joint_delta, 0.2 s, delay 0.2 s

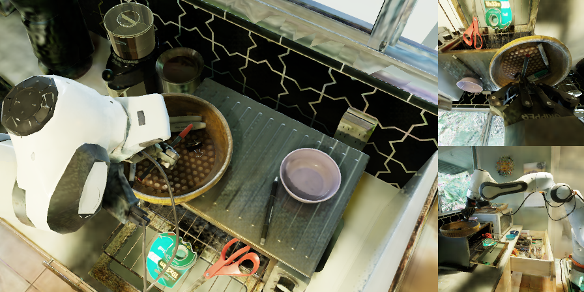R joints 7 19 13 -75 -15 123 19, 751 205 348, 47 1 -88, -6 100 -2, 7. Camera 516 -121 987, 41 34 -85, 65 -76 1

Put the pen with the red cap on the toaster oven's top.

R491512511535518484471493
